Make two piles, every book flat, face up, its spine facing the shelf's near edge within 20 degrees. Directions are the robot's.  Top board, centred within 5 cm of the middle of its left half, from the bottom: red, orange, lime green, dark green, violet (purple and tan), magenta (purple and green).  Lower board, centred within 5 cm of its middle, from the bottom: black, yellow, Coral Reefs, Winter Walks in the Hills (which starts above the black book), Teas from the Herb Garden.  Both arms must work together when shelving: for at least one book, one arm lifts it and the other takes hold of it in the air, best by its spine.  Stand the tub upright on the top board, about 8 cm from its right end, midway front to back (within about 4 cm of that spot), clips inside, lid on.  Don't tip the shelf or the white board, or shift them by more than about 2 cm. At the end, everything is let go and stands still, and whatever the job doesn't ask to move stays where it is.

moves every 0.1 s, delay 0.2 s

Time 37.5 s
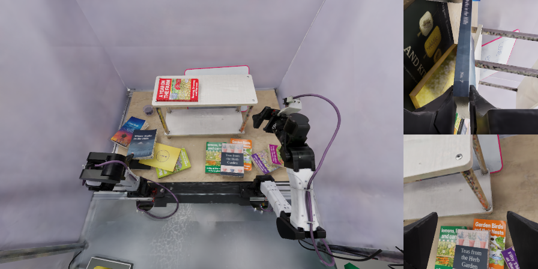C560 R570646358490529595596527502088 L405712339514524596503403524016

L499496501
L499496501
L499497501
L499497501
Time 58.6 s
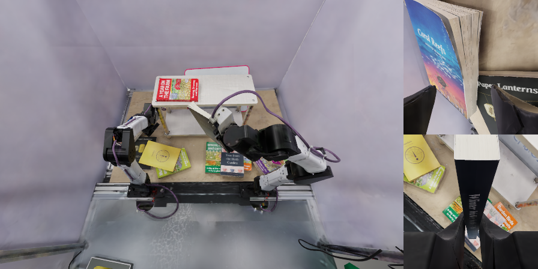C560 R519633328450551570570476567015 L407719385455580539571559461071

R523463531528515489490
R522462530527515490490
R522466527524516493490
R522467526522516494490
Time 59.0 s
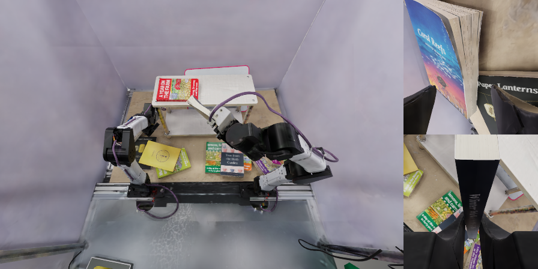C560 R521627332453544577564457564015 L407719385455580539571559461071

R522468525521517495490
R522469525520517495490
R522471525520518495490
R522471525520518495490
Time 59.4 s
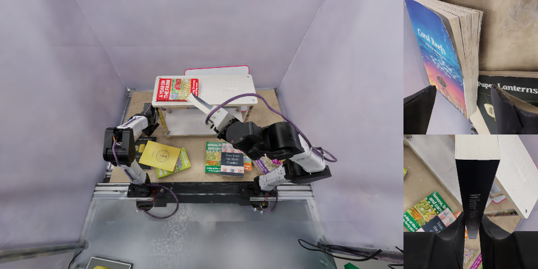C560 R523624334455540580558445560015 L407719385455580539571559461071

R523471524520518496490
R522472522518518499490
R520474520516518501490
R519476519514518503490
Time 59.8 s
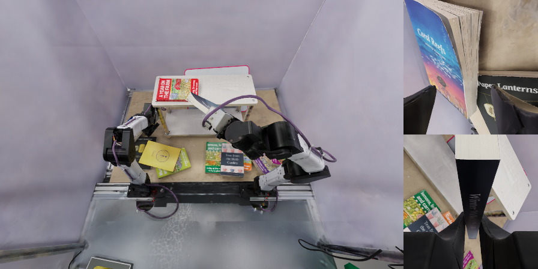C560 R523622336457539582553438557015 L407719385455580539571559461071

R519476518514518503490
R519477518514518504490
R519477517513518504490
R519478516513518504490
